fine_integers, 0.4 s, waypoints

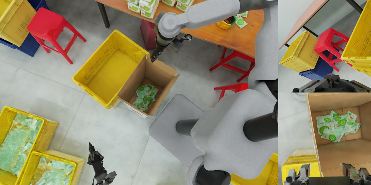R 475 -118 183, 5 12 -99, 0 99 12, 55. L 456 498 76, 89 -35 -30, -44 -46 -77, 0. Camera 305 228 1072, 12 -15 -98, -77 -64 0
47492,-11775,18261,55,30860,1804,5460,45628,49808,7596,-18193,14019,-16133,0

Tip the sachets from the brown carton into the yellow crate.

46898,-12673,18225,-1151,30441,1483,5516,46220,50165,6897,-17706,14306,-16044,0
